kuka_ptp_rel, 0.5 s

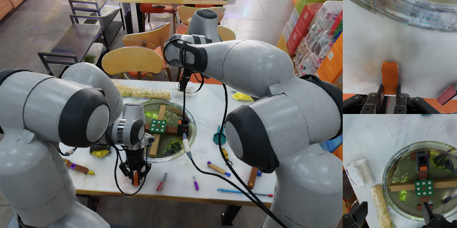R joints 46 16 -26 -103 16 128 115, 618 -1 268, 14 16 -98, -97 22 -10, 89. L joints -22 9 6 -153 -13 133 -7, 251 180 18, -50 -2 -87, 4 -100 0, 24. Camera -120 -2 952, 63 5 -78, 8 -100 0

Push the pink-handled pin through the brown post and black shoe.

R: PTP_REL {A1 -4.02, A2 -1.53, A3 4.07, A4 -7.05, A5 9.70, A6 0.47, A7 -18.15}
R: GRIP(89.6)
L: PTP_REL {A1 -0.12, A2 -4.39, A3 0.48, A4 -0.53, A5 1.43, A6 -3.72, A7 -1.40}
L: GRIP(0.0)
